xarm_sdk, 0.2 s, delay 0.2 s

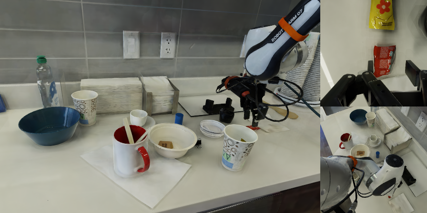R 497 -229 39, -9 -14 -99, 87 -50 -1, 53. Camera 219 495 407, 67 -60 -44, -64 -76 7
arm.set_servo_cartesian([497.4, -229.3, 38.6, -179.6, 9.4, 60.2])
arm.set_gripper_position(511)

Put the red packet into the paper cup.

arm.set_servo_cartesian([496.2, -229.2, 14.2, -179.6, 8.8, 61.4])
arm.set_gripper_position(515)
